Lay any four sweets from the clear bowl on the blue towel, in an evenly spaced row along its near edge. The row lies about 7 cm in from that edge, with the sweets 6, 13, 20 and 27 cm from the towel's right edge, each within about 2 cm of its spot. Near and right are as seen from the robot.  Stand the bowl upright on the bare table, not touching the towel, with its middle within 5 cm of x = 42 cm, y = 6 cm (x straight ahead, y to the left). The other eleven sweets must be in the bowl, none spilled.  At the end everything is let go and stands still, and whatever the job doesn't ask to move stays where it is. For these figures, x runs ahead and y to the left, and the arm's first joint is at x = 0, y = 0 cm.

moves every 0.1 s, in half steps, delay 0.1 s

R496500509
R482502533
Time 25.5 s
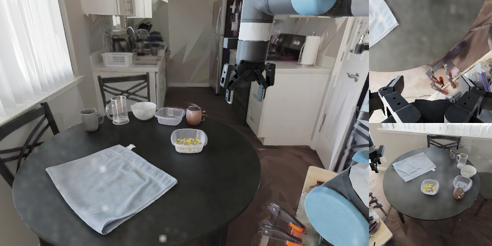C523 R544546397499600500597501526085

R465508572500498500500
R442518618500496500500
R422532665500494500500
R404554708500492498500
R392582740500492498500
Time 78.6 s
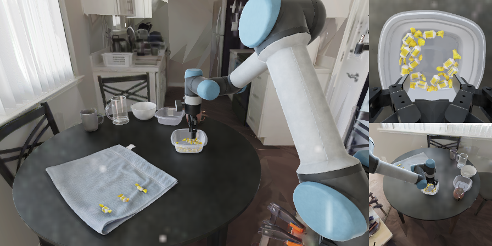C523 R511620488500600500487500599066

R484534498
R490536500
R492540500
R494542499
R496540499
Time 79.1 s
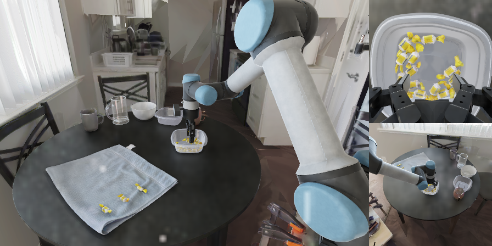C523 R509625488500600500487500599066

R498538498
R498530498
R499526496
R499520496
R499516496
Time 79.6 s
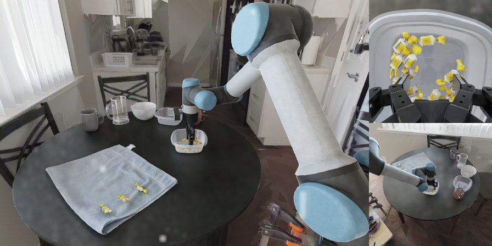C523 R509629488500600500487500599066

R499510496
R499508496
R499502496500502500493
R499498496500502500493
R499498494500500500485
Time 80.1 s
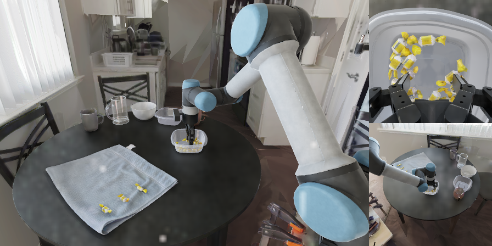C523 R509630488500600500488500599066

R499496494500500500485
R499496494500500500481
R499496494500500500485
R499496494500500500481
R499498494500500500485
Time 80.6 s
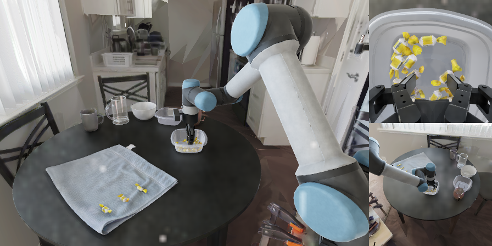C523 R509630488500600500488500599048

R499498494498500500489
R499498496500500500493
R499498496
R499498496
hold
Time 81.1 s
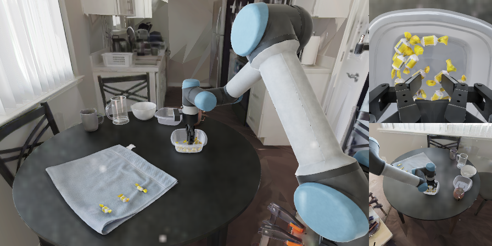C523 R509630488500600500488500599037

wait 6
R500500502
R500490502
R500480502
R503468503500500500506
R507460504500500500506
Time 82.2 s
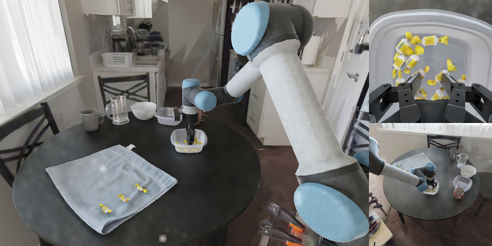C523 R509628487500600500488500599037

R511454505500500500506
R515450505500500500506
R517450506
R517450506
R519450506
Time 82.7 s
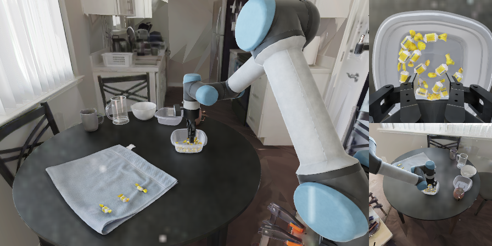C523 R511622487500600500488500599043

R519450506
R519450506
R519450506
R515462505
R511472505
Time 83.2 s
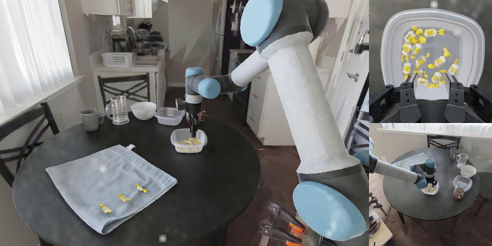C523 R513615488500600500488500599043

R507482504
R505488505
R503492505
R501496504
hold
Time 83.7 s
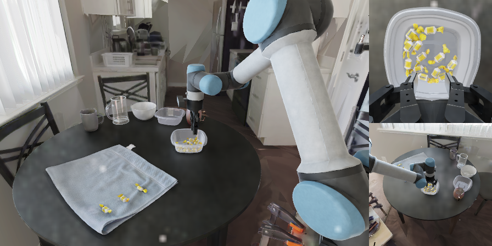C523 R514613488500600500488500599043

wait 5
R498504498
R500504498
R500504498
R494512501500516500480
R489518504500532500480
R484524509498548500480
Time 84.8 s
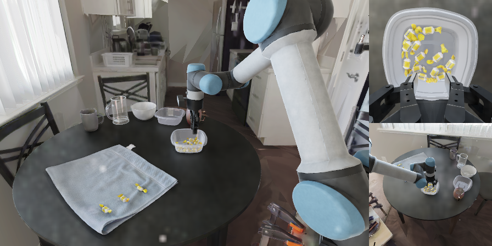C523 R514613488500600500491500600043

R481528512498558500490
R478530514500564500487
R477530513500566500500
R477530513500568500500
R476530515500568500500
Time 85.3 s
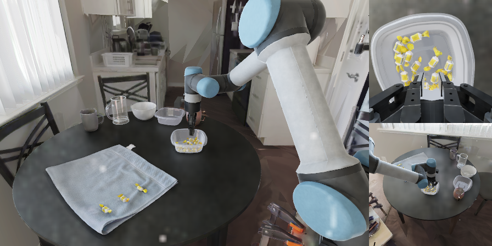C523 R511617490500600500522500597023

R476530515500568500500
R476530515500568500500
R483536512500550500500
R488540508500534500500
R493544505500520500500
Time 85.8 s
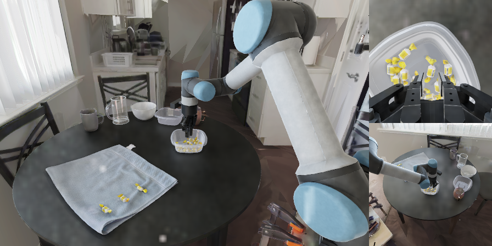C523 R507622492500600500552500585023

R497546503500510500500
R498544502
R500540500
R500534498
R501528496
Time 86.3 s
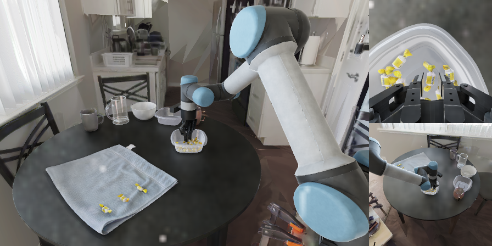C523 R507628493500600501556499583023

R501522496
R501516496
R501512496
R501510496
R501508496498500500477
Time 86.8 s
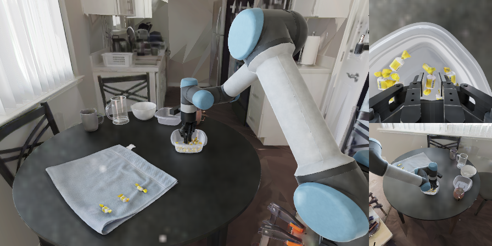C523 R507630493500600501556499583023

R501506496498500500477
R501494496498500500477
R500482498
R500468498500500500484
R500456500500500500486
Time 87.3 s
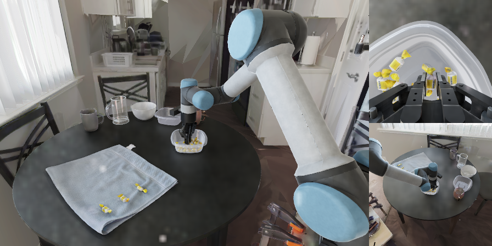C523 R507630492500600500556500583014

R500446502502500500486
R499440504502500500486
R499438506
R499440506
R499438506
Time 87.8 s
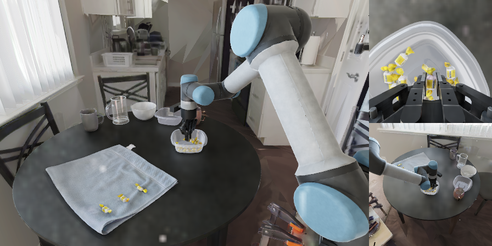C523 R507624492501600499556500583014

R499438506
R499436506
R498434508
R496434507
R496444507
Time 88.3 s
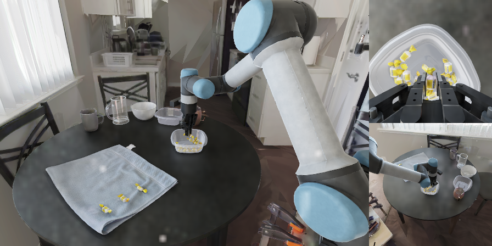C523 R507617492501600499556500583014

R499456506
R499468506
R499476506
R499480506
R499482506
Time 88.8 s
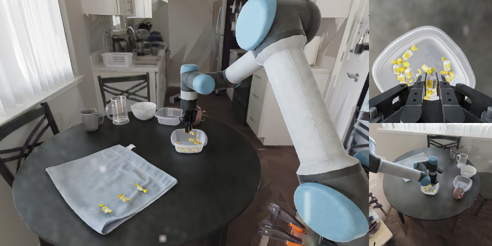C523 R507614492501600499556500583014

R499484506
R499486504
R499492504
hold
hold
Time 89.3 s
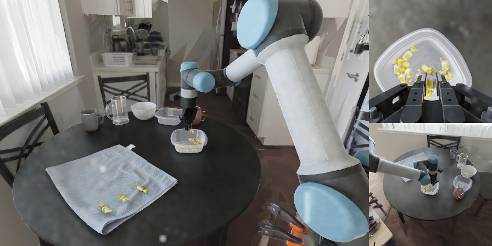C523 R507611493500600500556500583014

hold
R500504498
R500504498
R500504498
R500504498
R500504498
R500504498
R500504498
R486506480
R450508431498504500490
R402512361500506500490
R357514279500510500490
R378510306500510500490
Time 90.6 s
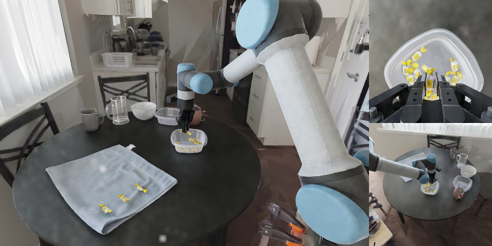C523 R500613482501600500557500582014

R367510254500512500490
R405506314500508502490
R400508270502510502490
R406508245502512502490
R429506291502510500490
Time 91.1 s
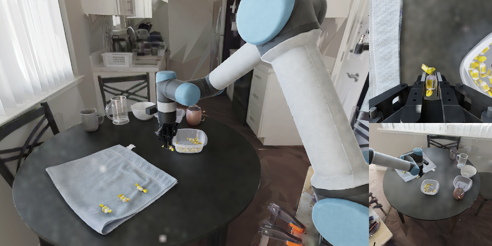C523 R482615449501600500562500579014

R441506292502510500490
R460504335500508500490
R473500383
R484498427
R490496461
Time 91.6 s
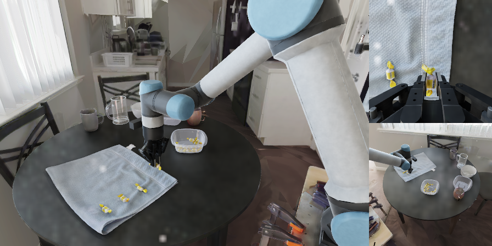C523 R475617423501600500565500576014

R494494480
R496494491
R498494498
R500496500
hold
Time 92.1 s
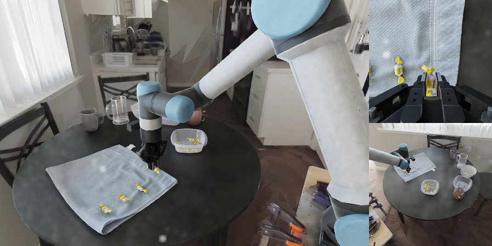C523 R474616420501600500565500576014

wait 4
R500514502
R500526502
R500538502
R500548500
R502552498
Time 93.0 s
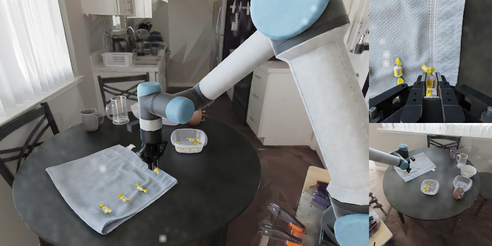C523 R474618421500600500565500576014

R502556498
R502554498
R502550498
R502548498
R502540498
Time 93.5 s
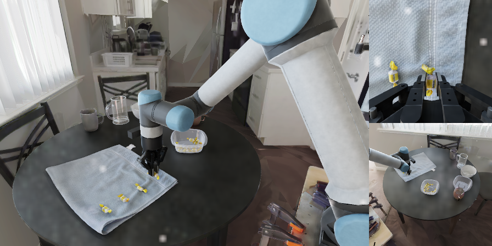C523 R474625421500600500565500576014

R502536498
R503526497500500500514
R503520497500500500511
R503514497500500500511
R503512497498500500511
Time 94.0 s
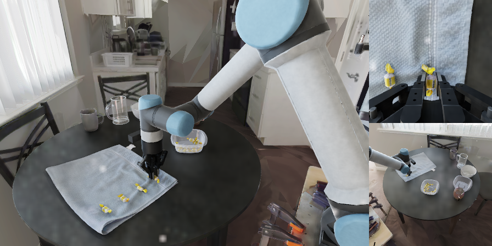C523 R474628421499600501565500576014

R502510498498500498511
R502508498
R502496498
R500484500
R500470500500500500510
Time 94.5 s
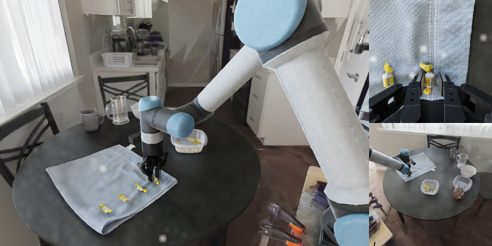C523 R475629420500600499565500576025

R498458502502500500510
R495448503502500502510
R495450503502500502510
R495452503502500502509
R495456503
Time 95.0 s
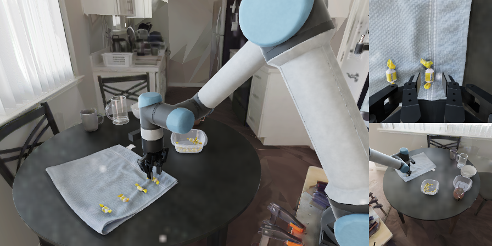C523 R475625420501600499565500576035

R495464503
R495472505
R495478505
R495482505
R495484503
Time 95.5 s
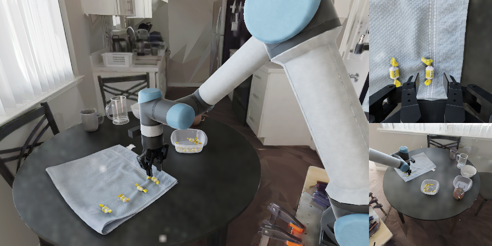C523 R475622420501600499565500576038

R495484503
R495486503
R497490503
R498494502
hold
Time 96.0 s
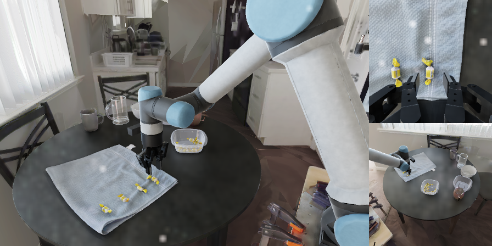C523 R474620420500600500565500576038

hold
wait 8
R503502505500498498500
R511500517502492500500
R520498537504484501500
R533492561506474501500
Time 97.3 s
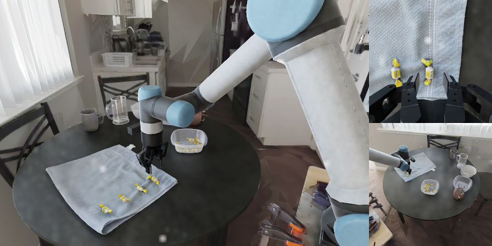C523 R475620421500600500564500577038

R548488585508464500500
R562482604510454500500
R575476622515448499500
R587472631515442499500
R596470637517438498500
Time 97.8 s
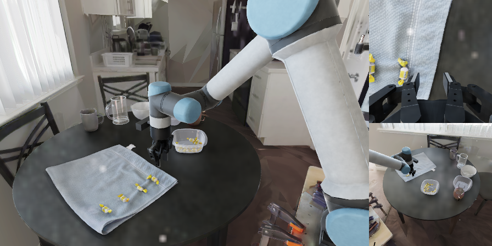C523 R483618436499600505546496589038

R604470637517436496500
R609470634518438494500
R609470625516440491500
R604470612514446491500
R595474597514452491500
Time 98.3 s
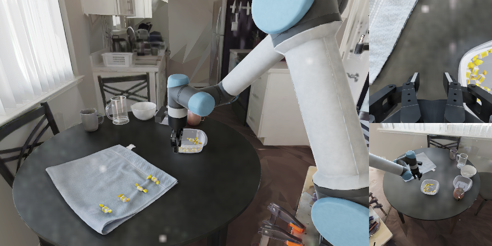C523 R498615455499599512515488598038

R579476577512460492500
R561482557510470494500
R541486536505482497500
R524490522502490498500
R514492511
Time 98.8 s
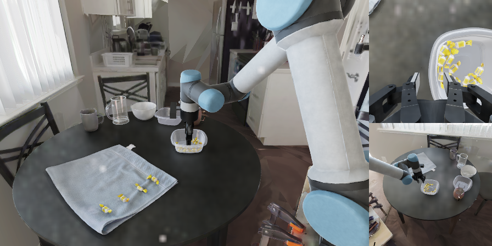C523 R508612465499599517498483599038

R507494506
R503494503
R502494500
R502496500
hold
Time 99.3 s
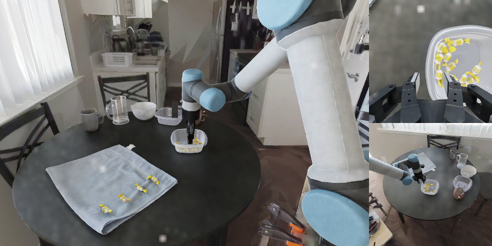C523 R509612466499599517497483599038

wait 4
R500512500500498500500
R502524500
R502536500500496500500
R502538500
R502544502
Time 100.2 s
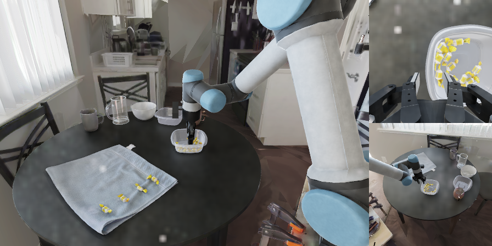C523 R509614466499599517496483598038

R501546504
R501546504
R501544504
R501536504
R500530502
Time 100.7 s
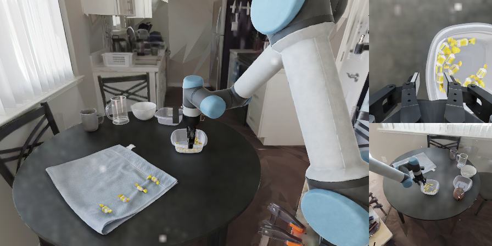C523 R509619466499598517495483598038

R500522502500500498462
R500516500500500498462
R500514500500500498462
R500510500
R500510500500500500470
